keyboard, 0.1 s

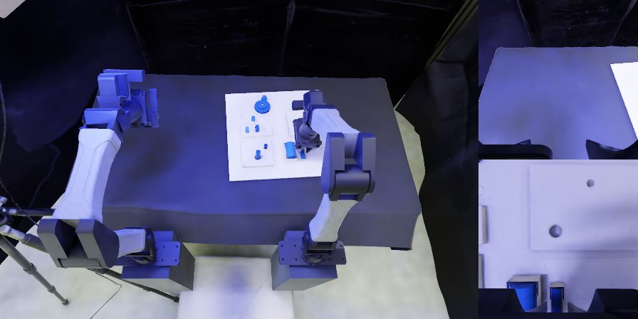R 228 888 507, 0 96 29, 100 -2 6, 27. L -277 690 500, 0 67 74, 100 2 -1, 73. Camera 917, 0 88 47, 100 0 0

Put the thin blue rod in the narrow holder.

R> r15 i1 x1
